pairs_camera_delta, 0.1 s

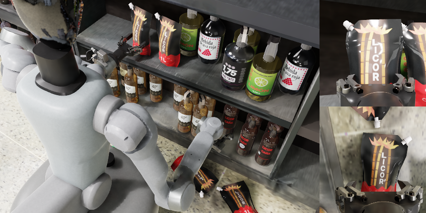R 184 274 1540, -11 62 78, -60 59 -55, 96. L -84 -323 1442, 67 -65 35, 73 50 -47, 83. Camera 1427, 0 -68 -73

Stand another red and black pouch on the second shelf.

R: position x=+0 y=+0 z=+0 grip=+1 | L: position x=+0 y=+0 z=+0 rotation rx=+0.1 ry=+0.1 rz=-0.1 grip=+14
